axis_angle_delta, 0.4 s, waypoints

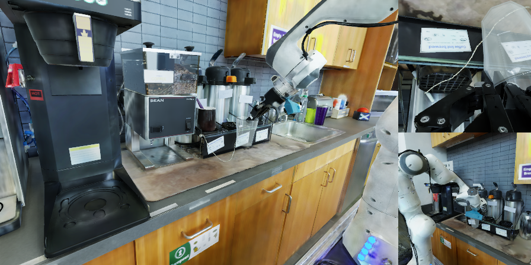R 500 -98 169, 60 23 -76, -24 97 10, 10. Camera -27 610 350, 75 -60 -28, -62 -78 4

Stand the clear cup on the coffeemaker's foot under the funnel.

position: -0.7 18.6 1.5; rotation: 0.06 0.03 1.00 17.1; gripper: 0.0
